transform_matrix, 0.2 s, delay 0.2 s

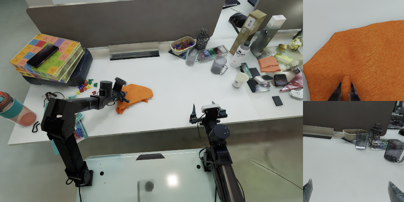R 247 -300 155, 100 -2 -4, -1 -99 11, 88. L 446 98 31, 58 -48 -66, -63 -77 1, 9. Camera -110 -26 840, 51 -3 -86, -11 -99 -3
right matrix: 0.045 -0.011 0.999 0.247 0.113 -0.993 -0.016 -0.300 0.993 0.114 -0.044 0.155; gripper: 0.088
left matrix: 0.517 -0.632 0.577 0.446 -0.416 -0.775 -0.476 0.098 0.748 0.006 -0.663 0.031; gripper: 0.009

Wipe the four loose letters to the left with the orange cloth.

right matrix: 0.045 -0.011 0.999 0.247 0.113 -0.993 -0.016 -0.300 0.993 0.114 -0.043 0.155
left matrix: 0.435 -0.749 0.500 0.385 -0.493 -0.663 -0.564 0.012 0.753 -0.001 -0.658 0.034; gripper: 0.000
